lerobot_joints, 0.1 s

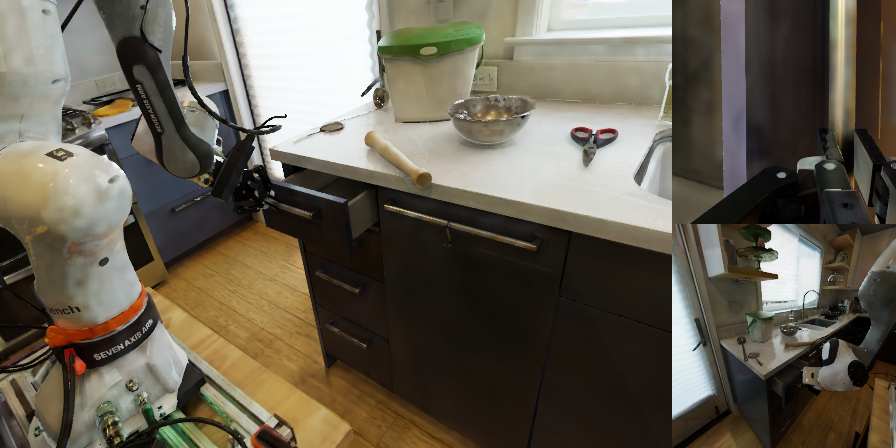R joints 11 13 20 -145 -102 141 39, 454 182 -71, 63 -27 -73, -76 1 -65, 14. Camera -84 -563 374, 61 61 -51, 65 -75 -13
{"j1.pos": 10.7, "j2.pos": 13.3, "j3.pos": 20.5, "j4.pos": -145.5, "j5.pos": -101.6, "j6.pos": 141.2, "j7.pos": 39.3, "grip.pos": 16}

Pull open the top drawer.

{"j1.pos": 10.1, "j2.pos": 7.4, "j3.pos": 22.3, "j4.pos": -152.6, "j5.pos": -87.7, "j6.pos": 148.8, "j7.pos": 27.8, "grip.pos": 0}
